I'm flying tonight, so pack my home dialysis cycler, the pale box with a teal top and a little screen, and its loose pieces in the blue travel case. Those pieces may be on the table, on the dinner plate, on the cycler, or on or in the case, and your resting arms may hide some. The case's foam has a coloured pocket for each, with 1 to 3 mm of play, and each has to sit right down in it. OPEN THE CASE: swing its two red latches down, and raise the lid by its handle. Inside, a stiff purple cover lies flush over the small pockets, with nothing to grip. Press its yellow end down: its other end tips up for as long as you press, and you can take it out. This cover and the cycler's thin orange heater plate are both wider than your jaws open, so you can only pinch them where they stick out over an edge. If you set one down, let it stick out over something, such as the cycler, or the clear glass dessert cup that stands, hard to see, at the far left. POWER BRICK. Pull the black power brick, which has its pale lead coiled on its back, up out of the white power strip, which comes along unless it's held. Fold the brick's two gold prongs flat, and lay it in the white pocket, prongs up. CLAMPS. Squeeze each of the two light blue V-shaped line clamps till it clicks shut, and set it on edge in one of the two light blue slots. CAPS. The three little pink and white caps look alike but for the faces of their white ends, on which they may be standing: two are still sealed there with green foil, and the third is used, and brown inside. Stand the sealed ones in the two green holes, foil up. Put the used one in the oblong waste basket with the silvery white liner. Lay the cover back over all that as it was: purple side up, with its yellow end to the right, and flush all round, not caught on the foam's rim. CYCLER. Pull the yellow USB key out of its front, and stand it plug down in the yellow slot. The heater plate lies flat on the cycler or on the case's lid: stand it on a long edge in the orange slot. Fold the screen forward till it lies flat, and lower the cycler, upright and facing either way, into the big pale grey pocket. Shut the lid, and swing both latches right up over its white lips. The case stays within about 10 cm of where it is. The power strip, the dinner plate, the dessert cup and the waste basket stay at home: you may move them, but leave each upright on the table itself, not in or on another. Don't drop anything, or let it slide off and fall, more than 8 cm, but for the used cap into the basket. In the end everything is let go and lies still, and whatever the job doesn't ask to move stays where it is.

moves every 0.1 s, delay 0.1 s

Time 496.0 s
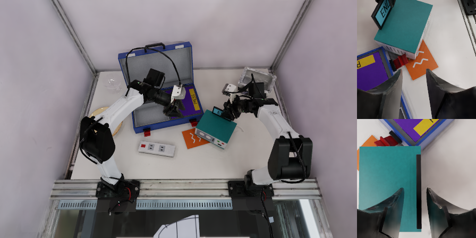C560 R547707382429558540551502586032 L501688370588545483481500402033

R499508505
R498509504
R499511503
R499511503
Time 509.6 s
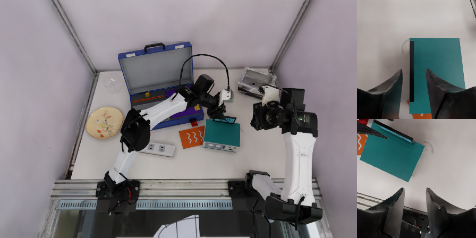C560 R573677351478576562596505527030 L549698372587546485483500402033

R506482512509502497500
R505483512509502497500
R504487511507501498500
R503492508505501499500
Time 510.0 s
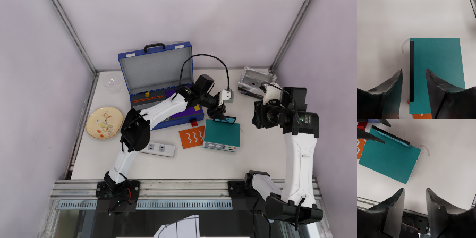C560 R575674352481573566597502525030 L549698372587546485483500402033

R501496505
R501499502
hold
hold
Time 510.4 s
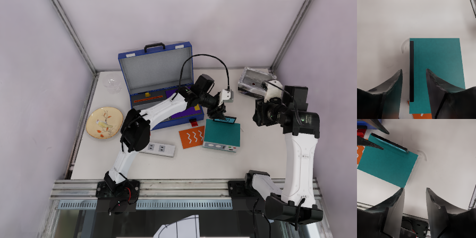C560 R575672354482571568597500525030 L549698372587546485483500402033

R500502499
R499502499
R499502499
R499501499
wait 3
R500502499 L502506501
L503512501
L505518502
R499502499 L506525502500500502500
R499502499 L504527501499500503500
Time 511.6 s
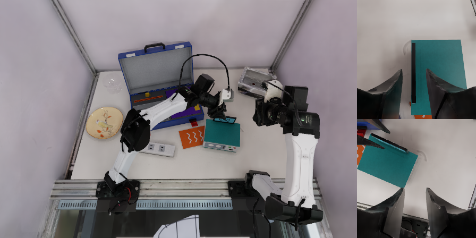C560 R575672354482571569597500525030 L550697373588545486483503402033

R499502499 L503533500498500504500
R499502499 L503531499498500504500
R500502499 L503529499499501503500
L502528498499501503500
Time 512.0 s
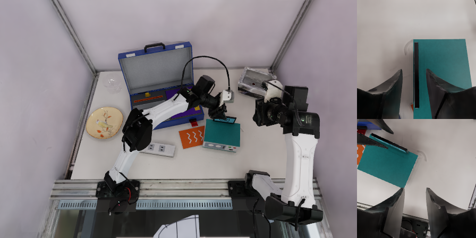C560 R575672354482570569597500525030 L551701374588545486483502402033

L502528497498500504500
R499502499 L501529496498500504500
L501531495498500504500
L501533495498500504500
